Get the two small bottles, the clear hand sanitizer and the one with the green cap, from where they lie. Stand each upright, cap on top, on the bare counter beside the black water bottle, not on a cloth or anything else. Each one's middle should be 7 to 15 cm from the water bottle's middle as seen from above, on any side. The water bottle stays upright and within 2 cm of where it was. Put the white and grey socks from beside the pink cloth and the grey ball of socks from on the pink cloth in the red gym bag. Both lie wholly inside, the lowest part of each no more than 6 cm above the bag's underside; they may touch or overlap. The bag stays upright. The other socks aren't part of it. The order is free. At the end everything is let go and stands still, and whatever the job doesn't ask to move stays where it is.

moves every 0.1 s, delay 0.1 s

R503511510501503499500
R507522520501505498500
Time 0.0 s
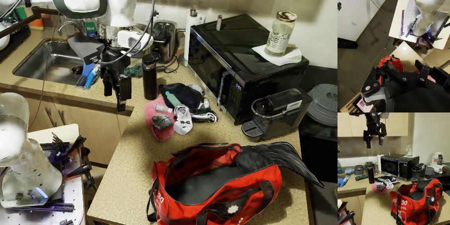C547 R457638383487594468448521583089e351582378

R510532529502508497500
R509528527502507498500
R509530529502508498500
R511531531503510498500
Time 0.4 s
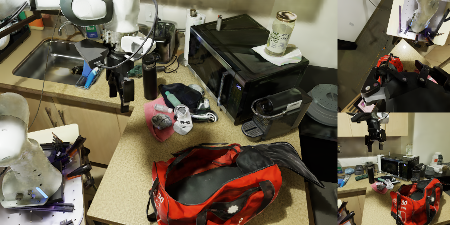C547 R459646390487594469453521586089e352582379

R512534535504511497500
R509528528503509498500
R509529529503509498500
R510531531503509498500
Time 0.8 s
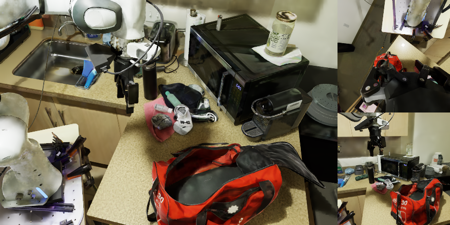C547 R462654398487595473460520590089e356581381

R511534535503510497500
R509528529503509498500
R509529529503509498500
R510530531503510498500
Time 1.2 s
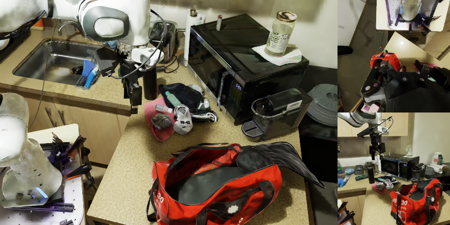C547 R465663405488596475468519593089e360580382

R511534535503511497500
R509528529503509498500
R509530530503509498500
R510531531503510498500
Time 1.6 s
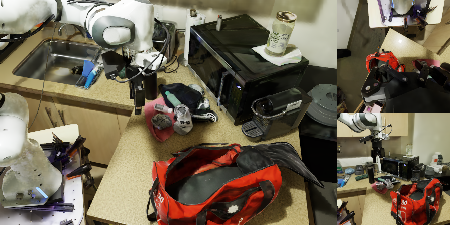C547 R467671413488597478475518595089e365579384

R511535534503511498500
R508528529503509499500
R509530530503509499500
R510531531503510498500
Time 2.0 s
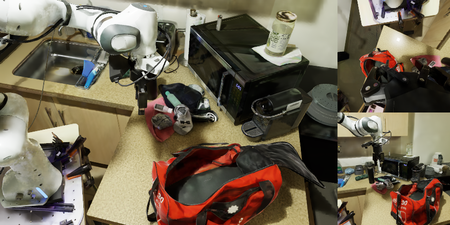C547 R470680421489598481483517597089e371579387

R511535535504511498500
R508528529503509499500
R508530530503509499500
R509531531503510498500
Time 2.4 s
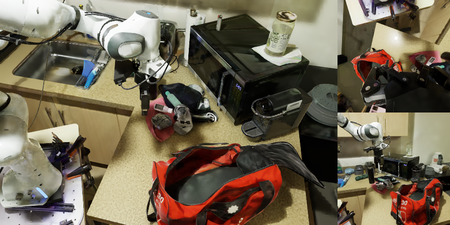C547 R473689428490598484490515598089e378579389

R511534536503511498500
R508528530503509499500
R509530531503509499500
R511530532503510499500
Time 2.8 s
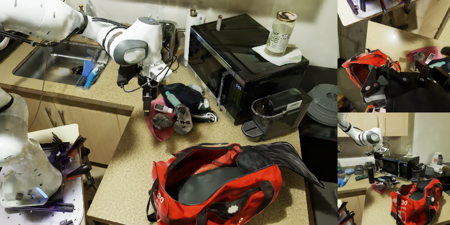C547 R475697436492599486498513599089e385580392

R513533536504511498500
R511527531503509499500
R512529532503509499500
R514530533503509499500
